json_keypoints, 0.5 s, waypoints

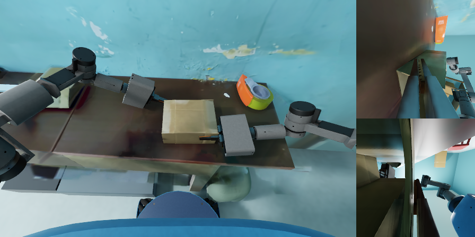R 385 -88 60, 1 98 -17, -100 1 1, 2. L 551 57 54, 0 -88 -47, -1 -47 88, 0. Base. Head 0 57. Camera 148 0 545, 54 0 -84, 0 -100 0
{"right": {"points": [384.3, -205.8, 80.4, 396.3, -87.7, 59.4, 373.9, -87.5, 59.6]}, "left": {"points": [551.5, 162.5, 110.1, 551.3, 51.9, 62.6, 551.4, 61.2, 44.9]}, "base": [0.0, 0.0, 0.000], "head": [0.002, 0.998]}

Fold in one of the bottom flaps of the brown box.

{"right": {"points": [384.2, -205.9, 80.3, 394.9, -87.8, 59.3, 374.9, -87.6, 59.4]}, "left": {"points": [535.9, 156.1, 107.0, 535.6, 45.3, 59.8, 535.8, 54.6, 42.2]}, "base": [-0.1, 0.1, 0.001], "head": [0.000, 0.998]}
